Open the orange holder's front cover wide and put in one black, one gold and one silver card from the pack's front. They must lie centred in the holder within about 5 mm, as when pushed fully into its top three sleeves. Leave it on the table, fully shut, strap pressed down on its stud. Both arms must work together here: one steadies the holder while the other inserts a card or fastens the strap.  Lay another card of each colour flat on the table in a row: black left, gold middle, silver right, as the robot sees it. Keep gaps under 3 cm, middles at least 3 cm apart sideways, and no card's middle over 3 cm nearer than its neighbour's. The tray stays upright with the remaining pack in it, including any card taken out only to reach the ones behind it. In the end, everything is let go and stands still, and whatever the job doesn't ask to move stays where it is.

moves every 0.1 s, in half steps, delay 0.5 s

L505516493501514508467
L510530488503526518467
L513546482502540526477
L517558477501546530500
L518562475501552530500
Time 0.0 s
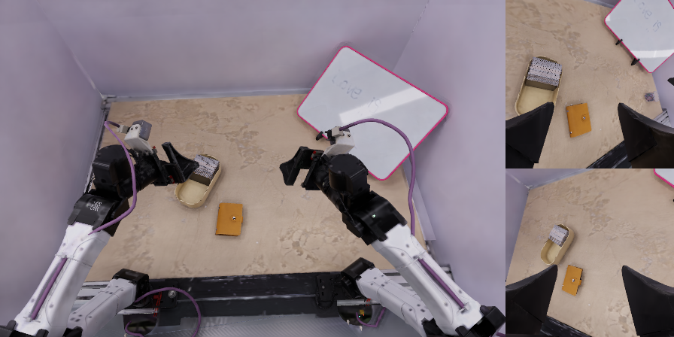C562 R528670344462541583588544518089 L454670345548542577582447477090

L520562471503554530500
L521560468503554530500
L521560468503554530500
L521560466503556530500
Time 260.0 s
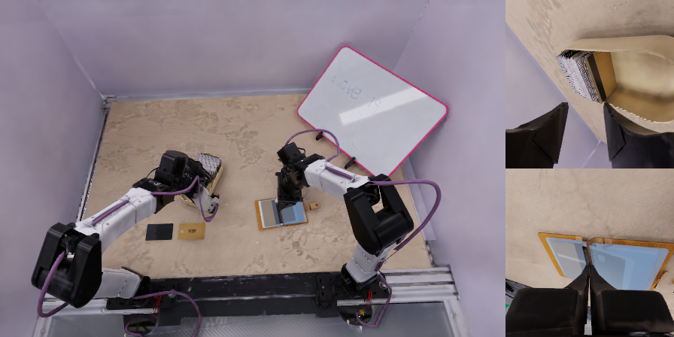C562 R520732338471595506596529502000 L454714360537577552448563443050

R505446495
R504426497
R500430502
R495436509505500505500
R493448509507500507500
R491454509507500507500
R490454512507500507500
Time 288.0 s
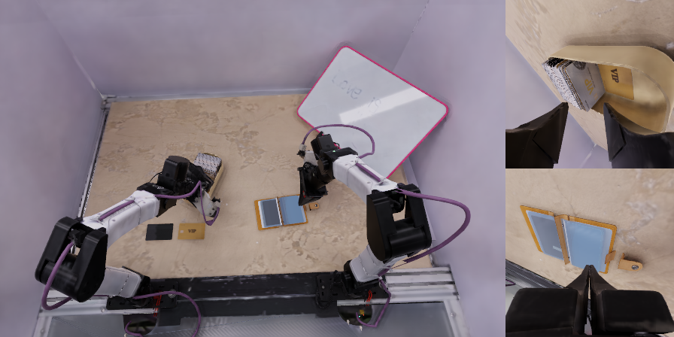C562 R536725339461592504591538515000 L454721359536578551448562442050

L498510498
L498510498
L498510498
L498510498
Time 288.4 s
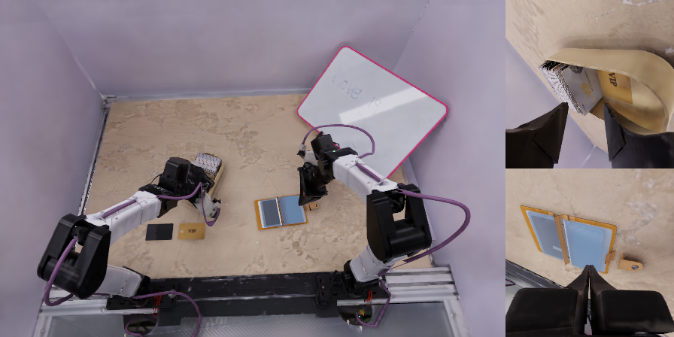C562 R536725339461592504591538515000 L454722359536578551448563442050

L498510498
L498506498
hold
hold
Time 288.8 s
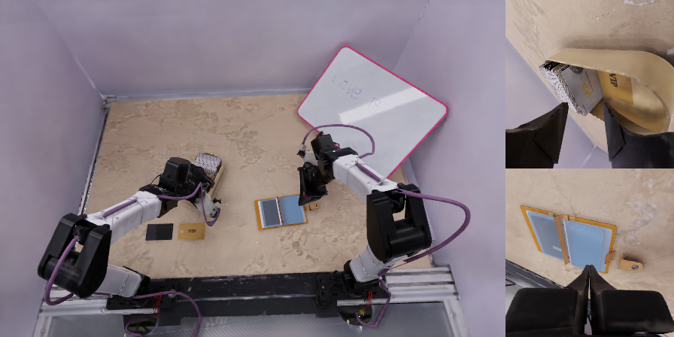C562 R536725339461592504591538515000 L454722360537577552448563442050

hold
hold
hold
hold
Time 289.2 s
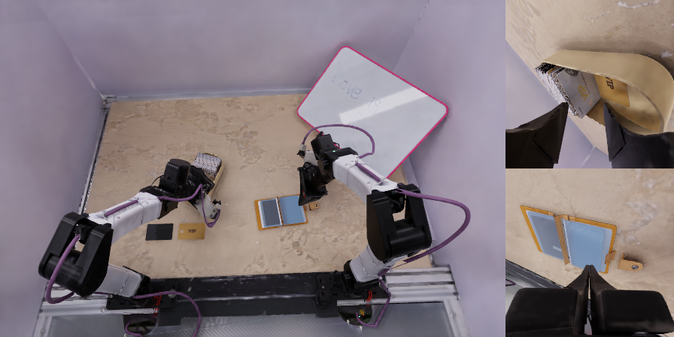C562 R536725339461592504591538515000 L454724359536578552448563442050

L500500500500500500495
L500500500500500500495
L500500500500500500492
L500498500500500500492
L500500500500500500492
L500500500500500500492
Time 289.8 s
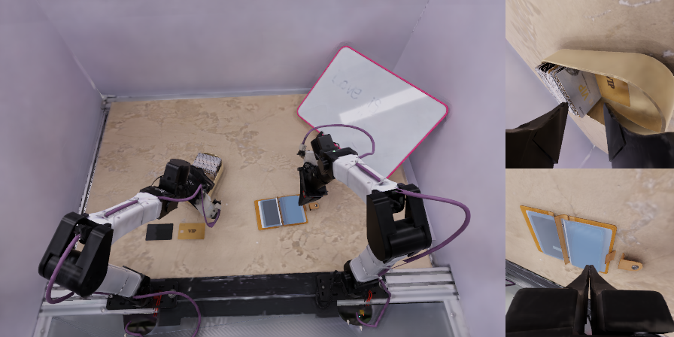C562 R536725339461592504591538515000 L454724359536577552448563442049

L500500500500500500492
L500500500500500500492
hold
hold
